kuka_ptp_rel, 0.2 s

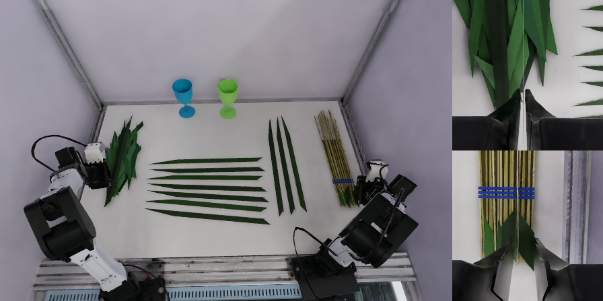R joints -57 80 32 -6 -34 -40, 221 -509 52, 73 -10 -67, -11 -99 3, 21. L joints 21 107 68 -26 27 20, 391 387 62, 53 -29 -80, -15 -96 25, 2. Camera -132 26 985, 54 -7 -84, -14 -99 -1

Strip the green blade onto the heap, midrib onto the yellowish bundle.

R: PTP_REL {A1 -0.06, A2 1.99, A3 0.29, A4 -0.38, A5 -0.24, A6 -0.40}
R: GRIP(12.2)
L: PTP_REL {A1 0.20, A2 1.39, A3 -0.05, A4 0.03, A5 0.11, A6 0.19}
L: GRIP(0.0)
